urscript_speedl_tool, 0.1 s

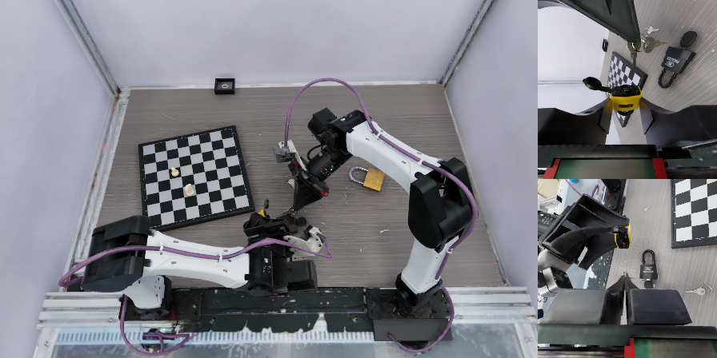R 44 789 378, -72 54 -43, -22 41 88, 3. L -40 807 336, 7 38 92, 36 85 -38, 46. Camera 953, -2 87 49, 100 3 0

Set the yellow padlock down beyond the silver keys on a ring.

speedl(in_tool([0.002, 0.002, -0.006, 0.00, 0.00, 0.00]), a=5) # right
rq_move(255) # right
speedl(in_tool([0.005, -0.005, -0.005, 0.01, 0.01, -0.03]), a=5) # left
rq_move(255) # left
